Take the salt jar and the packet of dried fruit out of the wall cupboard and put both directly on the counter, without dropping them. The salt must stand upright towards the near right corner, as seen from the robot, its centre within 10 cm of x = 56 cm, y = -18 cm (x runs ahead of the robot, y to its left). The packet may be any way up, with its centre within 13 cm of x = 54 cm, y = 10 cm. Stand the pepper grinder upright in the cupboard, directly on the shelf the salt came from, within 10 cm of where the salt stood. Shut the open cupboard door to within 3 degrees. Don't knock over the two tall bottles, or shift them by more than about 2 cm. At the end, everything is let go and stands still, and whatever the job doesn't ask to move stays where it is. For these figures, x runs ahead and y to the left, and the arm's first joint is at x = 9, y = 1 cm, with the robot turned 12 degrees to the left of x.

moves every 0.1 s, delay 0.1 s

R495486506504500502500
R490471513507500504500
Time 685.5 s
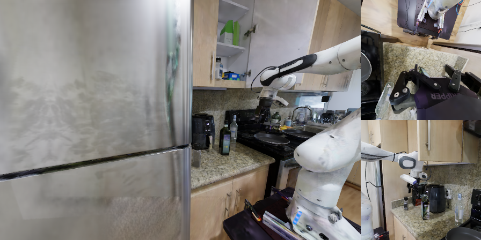C511 R636547440476596488418473449088e654475327

R483451522512500506500
R477436528516500508500
R474428530518500509500
R473425530519500510500
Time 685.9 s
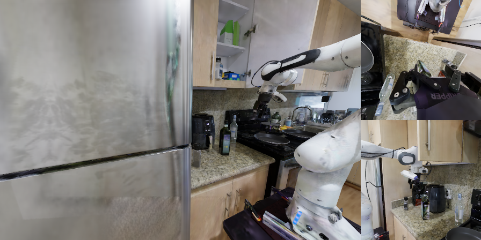C511 R632535446471596497420475446088e654476327

R473426530518501510500
R473427530518501510500
R473427531517501510500
R473427531517501510500
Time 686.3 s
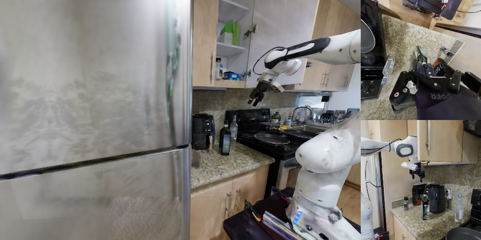C511 R625515454463592515422478441088e656476326

R473427531517501510500
R473427532517501509500
R473428533517500509500
R473428535517500509500
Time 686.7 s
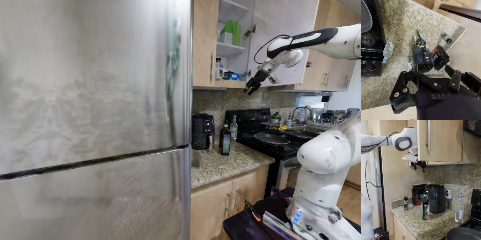C511 R618494462455584531424482438088e656476327

R473428536517500509500
R474428537517500509500
R474428537517500509500
R474427537517500509500
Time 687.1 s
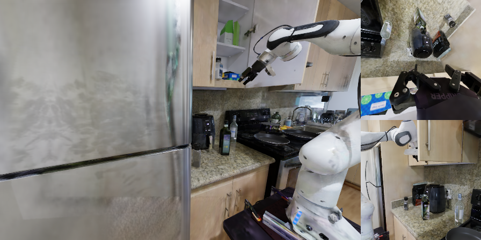C511 R610474471448572545425486436088e656475331

R474427537517499508500
R475427537518499508500
R475427538518499508500
R476427538518499508500
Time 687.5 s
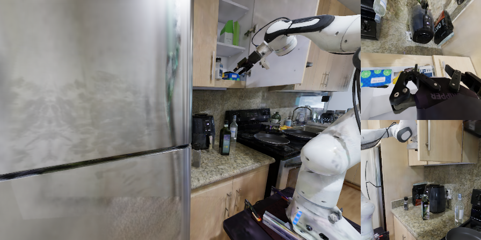C511 R603454479442558557426490434088e653474337

R476426538518499508500
R477426538519499507500
R478429537518500507500
R479433535517500506500
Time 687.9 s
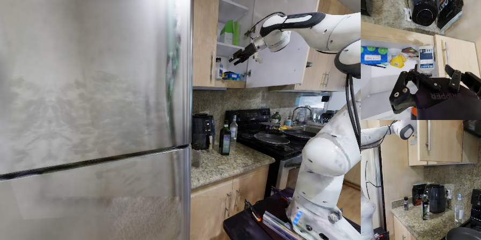C511 R596434488437542565426495433088e649472345

R485453527512500504500
R491470519508500502500
R496483513505500500500
R499488508504500500500
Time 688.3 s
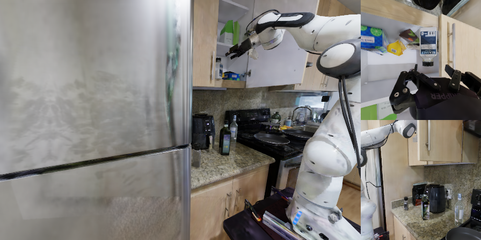C511 R591422494436533569426498432088e645472352

R501490506503499500500
R501491504
R500494504
R499497503
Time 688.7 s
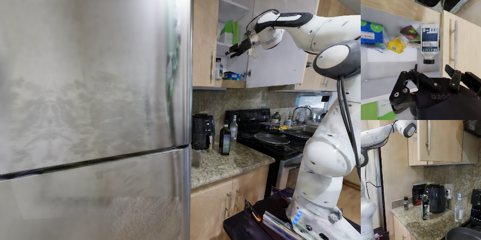C511 R592420495436531570426500432088e644472354

R498499501
hold
hold
R501502498
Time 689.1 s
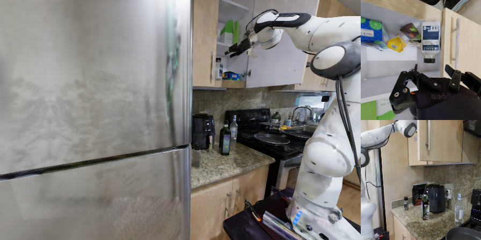C511 R591419496436531570427500432088e643472355

R501502498
R501502498
R500502498
R500502498
R500501498
R501501498
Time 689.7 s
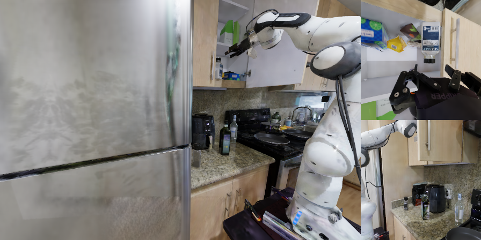C511 R591419496435531570427500432088e643472355

hold
hold
R490503508500498500479
R479507518500495500479
R471509526500494500481
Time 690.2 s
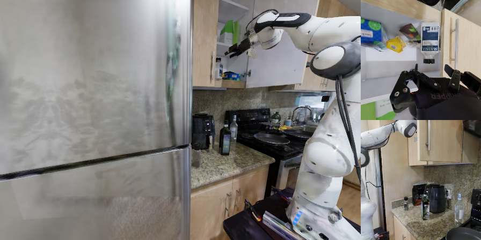C511 R590420496434531569428500431081e643472356

R474508528500495499491
R475506529501497499500
R478503526501497499500
R481501523
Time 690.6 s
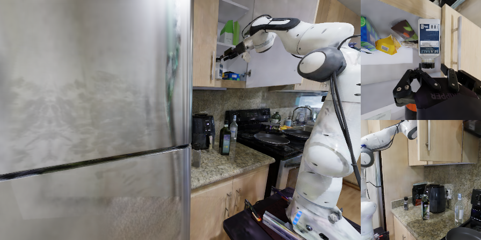C511 R583423502429531564433499426067e638472362

R485500520501498499500
R488500518
R491500516501499499500
R493501516
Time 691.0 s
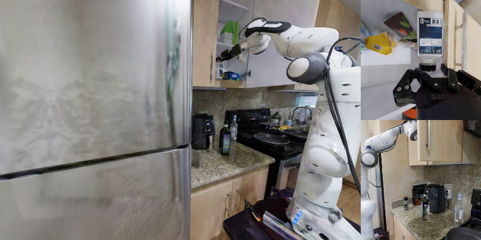C511 R578424506427530561435499424067e634473367

R493502515
R493502515500500499500
R492503514
R495503512
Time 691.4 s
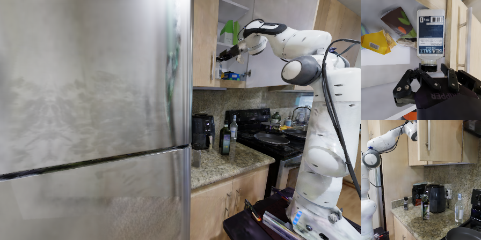C511 R576424508426530560437499423067e632474370

R497503511
R499502509
R500502508
R501502507
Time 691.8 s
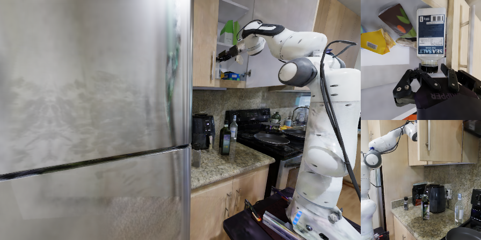C511 R574424509426530560437500422067e631475372

R501502507
R502501506
R502501505
R502500503
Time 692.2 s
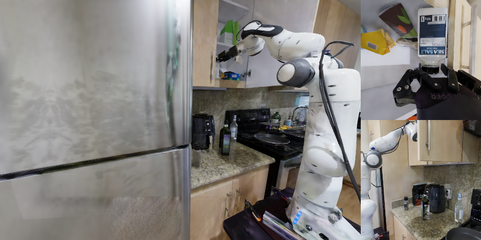C511 R574425510427531560437500423067e631475373

hold
hold
hold
hold
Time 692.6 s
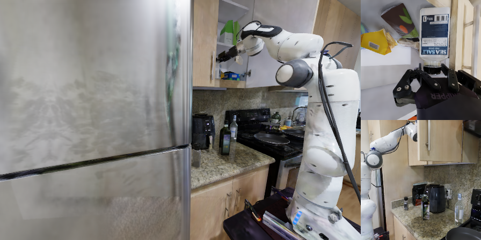C511 R575425511427531561436501423067e630476374

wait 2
R499500499500499500460
R499500499500499500460
R500500499500499500460
R500500500500500500460
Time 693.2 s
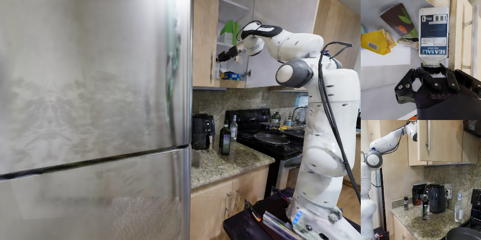C511 R575425510427531560436500423055e630476374

R500500500500500500460
R500500500500500500460
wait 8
R508491492500501500490
R516481484500502500490
R526479473500504500490
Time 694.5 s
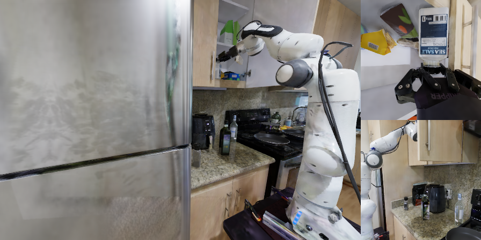C511 R575425510427531560437500423055e631475373

R534478464501506500490
R537478456501506501490
R529483460501504502490
R528491460502504503490
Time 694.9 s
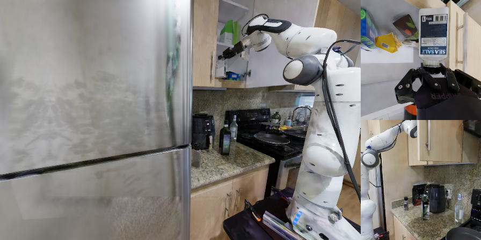C511 R584421504431534564433501426055e635474368

R528498461502505503490
R530503460502505503490
R523502465502504503490
R523512467503503503490
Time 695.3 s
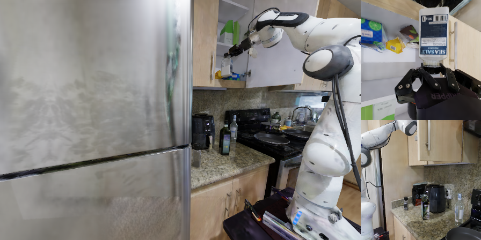C511 R593420495433534566429500429055e642472357

R523521471503504503490
R525530473503504502490
R519526477503503502490
R517530479504502501490
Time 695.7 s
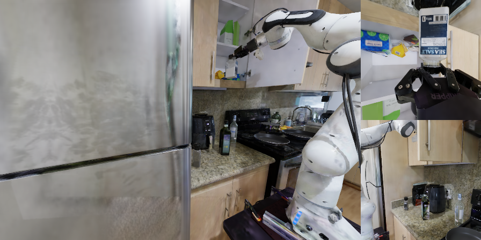C511 R600426489435534568427498431055e649472346

R515533482505502501490
R515539484505502500490
R512533486505502500490
R512534485505502500490
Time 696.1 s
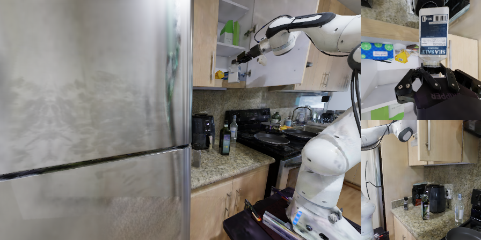C511 R605437487436534569426497433055e654474338

R513534484505502500490
R514538484506501500490
R511530485506501500490
R511531484505501500490
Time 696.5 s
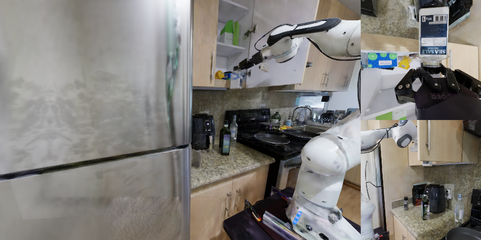C511 R609449485437535570425497434055e658476331

R512533484505501501490
R514537485505501501490
R512529486506500501490
R512530486506500502490
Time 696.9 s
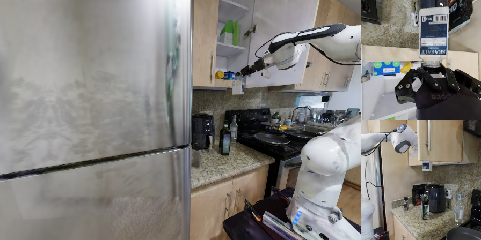C511 R613460483439535571424498435055e661478326

R512531486506500502490
R513536486505500502490
R510529487505500502490
R510530486505500502490
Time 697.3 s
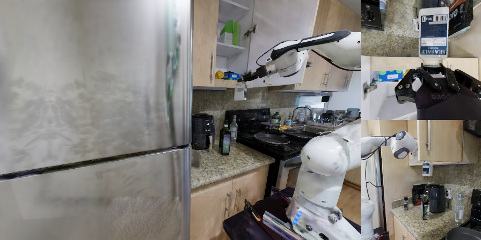C511 R618472481440535571423498436055e665481322

R510531486506500502490
R511535486506500502490
R508528487505500502490
R508529487505499502490
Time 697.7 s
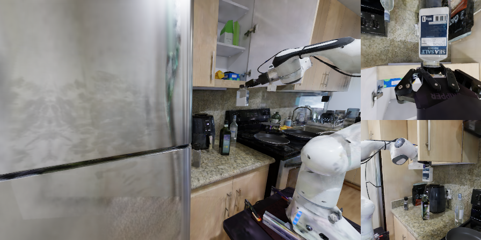C511 R622483480441535572422498437055e668483318

R508530488506498502490
R509534489506498502490
R506527490506498502490
R504528491506498502490
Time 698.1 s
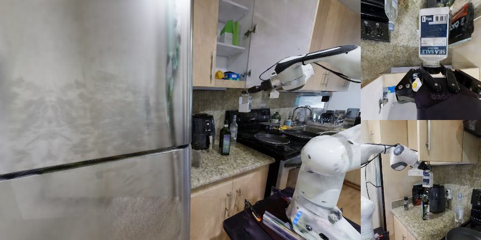C511 R628495479442536573422498438055e671486316

R504529491506497503490
R506533492506497503490
R503526493505497503490
R503527493505496502490
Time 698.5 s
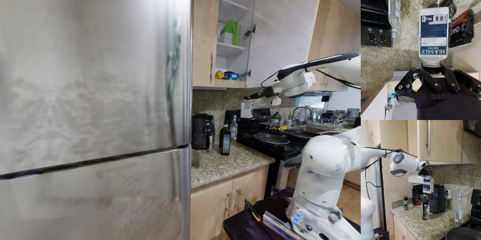C511 R633506478442535573422498438055e676489315

R502528494506496502490
R504532496506496502490
R501525497506496502490
R501527497505495503490
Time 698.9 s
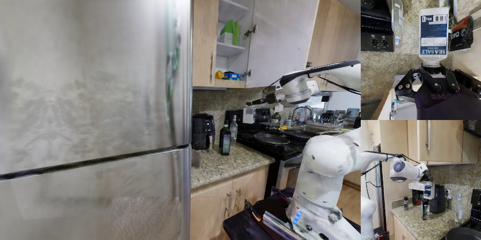C511 R638517477441536572422499437055e680492315

R501528498505495503490
R503532500505495502490
R499525500506495502490
R499526501506494502490
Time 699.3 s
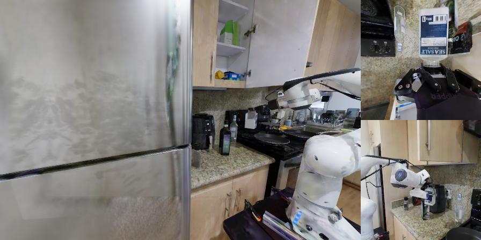C511 R643528478439535571423498436055e685495317

R499528502506493502490
R501533503505493502490
R497526502505493501490
R497526503505492501490
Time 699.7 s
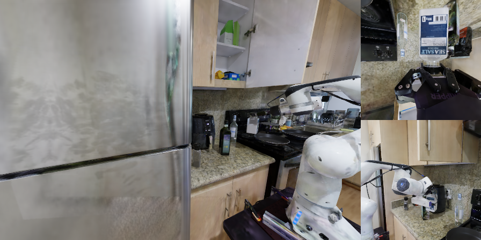C511 R649539479438535571424498435055e690498319

R497526505505491501490
R499531507505491502490
R495524506505491502490
R495525507505491502490
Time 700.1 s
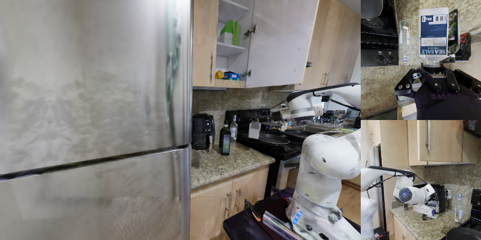C511 R655550480437535569425498433055e694501322

R494527507505490502490
R496531508505490502490
R493525507505490503490
R490528507505491503490
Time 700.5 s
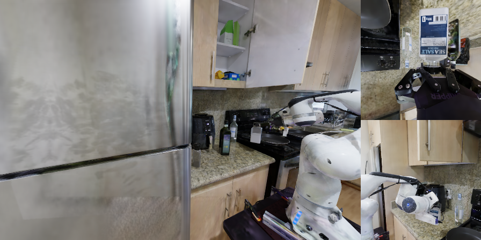C511 R660560481435535568427499431055e699504326

R487531507505491503490
R486536507505491503490
R483529506505491503490
R480527506505491503490
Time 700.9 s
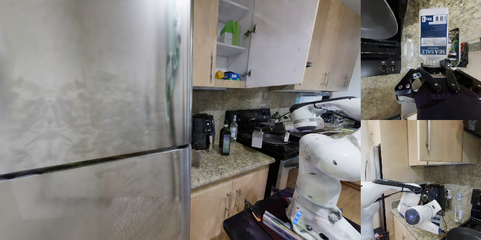C511 R665572482434535566429499430055e703508330

R477523506505492503490
R475522505504492503490
R474520505504493503490
R474517505504493503490
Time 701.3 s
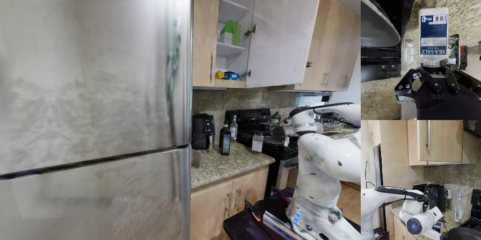C511 R666580482433535565430498429055e706512333

R474513505505494502490
R474511505505494502490
R474509505505494502490
R474508506504494502490
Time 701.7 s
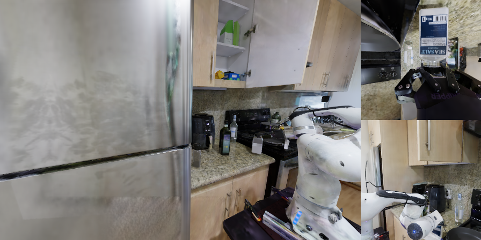C511 R666585482432534565431498428055e708515334

R473508506504494502490
R472508506504494502490
R472507506504495502490
R472504505504495502490
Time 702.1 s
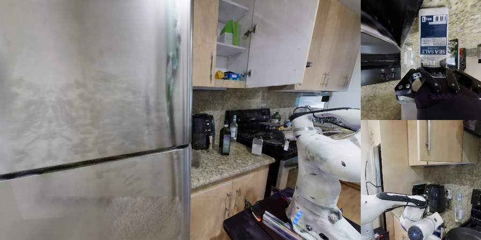C511 R667587482431534564431498428055e709516335

R473502505504495502490
R473502505504495502490
R473502505504495501490
R473503505504495501490
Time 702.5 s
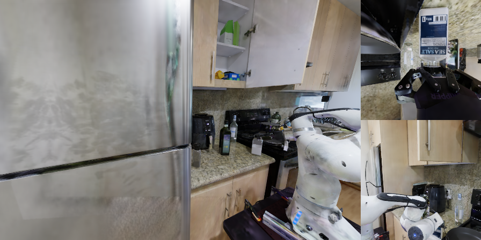C511 R666587482431534564431498427055e709517335

R476502505503496502490
R482500504503497502490
R490499501
R497499499
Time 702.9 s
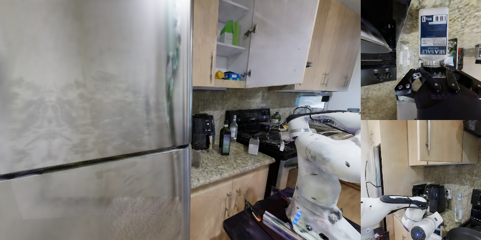C511 R660588484428531562435500424055e711520337

R502500498
R503500497
R502500497
R502500497
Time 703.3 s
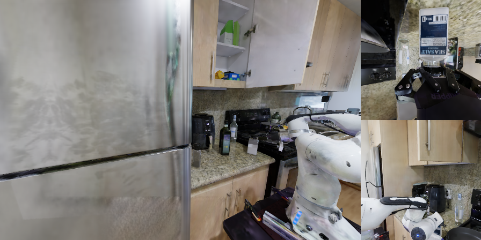C511 R659588484428530562435500424055e712522337

R501500497
R501500497
R500500497
R499500498
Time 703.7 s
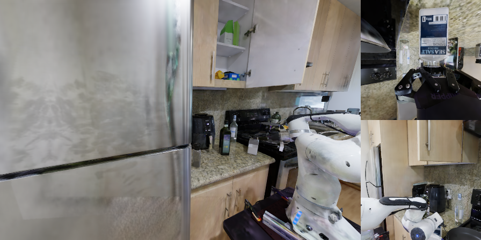C511 R660588484428530563434500425055e712522337

hold
hold
hold
hold
hold
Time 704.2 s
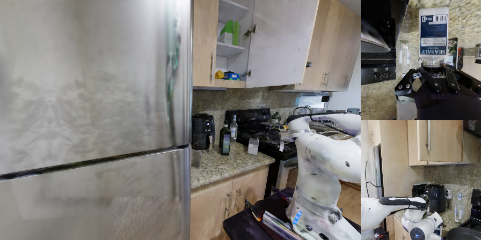C511 R660588483428530563435500424055e712522336

hold
hold
hold
hold
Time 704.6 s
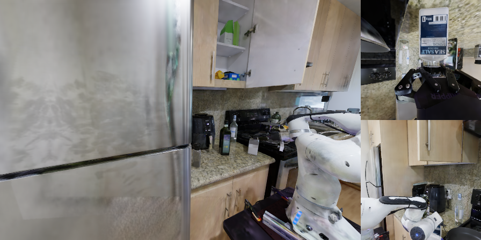C511 R660588483428531562435501424055e712522337

hold
hold
R501500501499501501533
R501500501499501501533
R501500501499501501533
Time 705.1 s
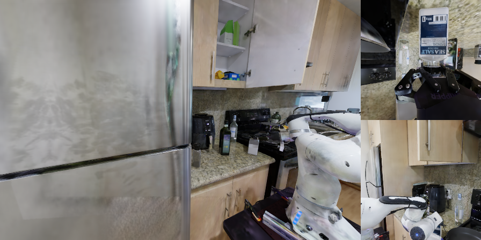C511 R660588483428531562435501424058e712521337

R501501500499501500526
R502503500499501500518
R502504499499501500509
R502504499
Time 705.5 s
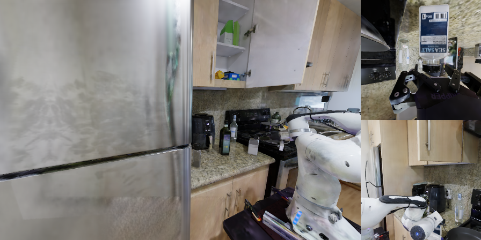C511 R659587484428530562435500424088e712521337

R501504500
R500504500
R500504500
R500504500
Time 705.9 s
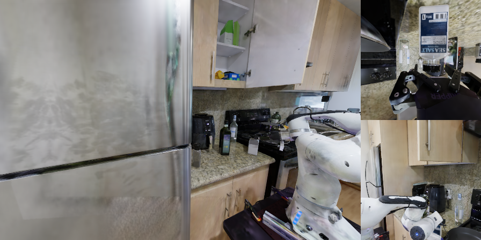C511 R660587483428530563434499425088e711521336

R500503500
R499503500
R503486497
R507470493
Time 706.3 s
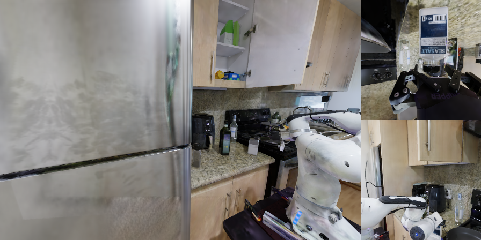C511 R660587483428531563434499425088e711521336

R508449489501502500500
R507434483500504500500
R499426478500508500500
R492425476499511500500
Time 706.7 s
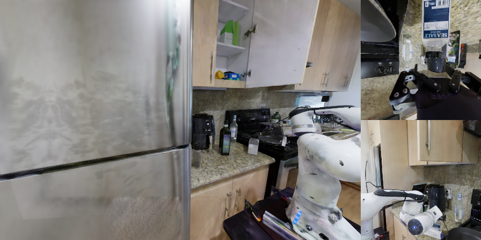C511 R663574483431530566431500428088e708516330

R487426476498514499500
R486428478498516499500
R484428481498517499500
R483428484498517499500
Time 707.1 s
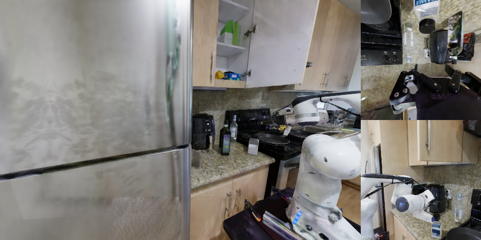C511 R660550478440530575422500438088e698508317

R480428489498516499500
R478428493498515498500
R474430499497513498500
R472431504497511498500
